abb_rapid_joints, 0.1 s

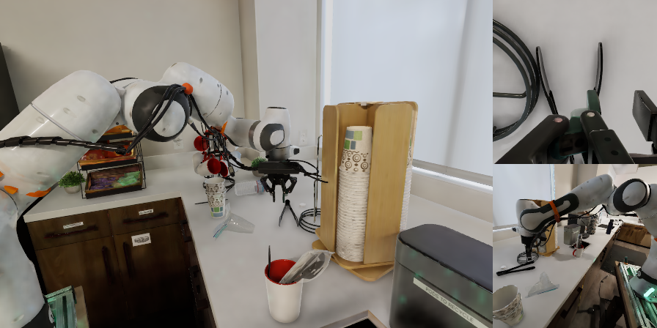R joints -2 48 15 -71 -9 124 -30, 766 123 115, 8 7 -99, -66 75 0, 32. Camera 138 -563 501, 56 79 -25, 81 -59 -5
MoveAbsJ [-2.1,48.1,14.9,-71.5,-8.8,124.0,-30.2], vmax, fine, tool0;
g_MoveTo 31.9;

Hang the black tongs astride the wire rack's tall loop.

MoveAbsJ [-1.4,51.3,14.5,-69.4,-9.4,125.0,-29.9], vmax, fine, tool0;
g_MoveTo 31.7;
